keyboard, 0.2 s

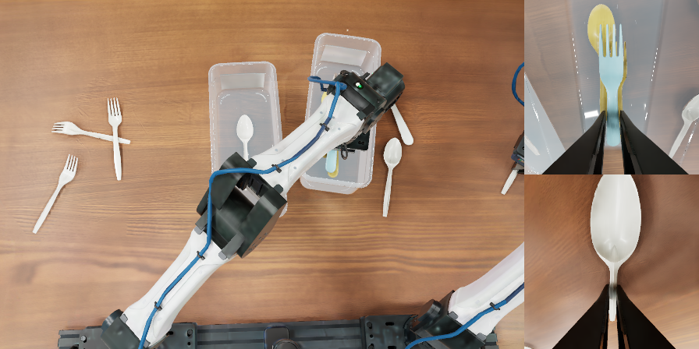R 556 886 299, -3 100 1, 83 3 -55, 8. L 168 858 342, 1 99 17, 99 2 -14, 18. Camera 899, 3 95 30, 100 -3 0

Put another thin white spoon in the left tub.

R> a12 r15 q1 x8 L> d2 r3 w2 z16
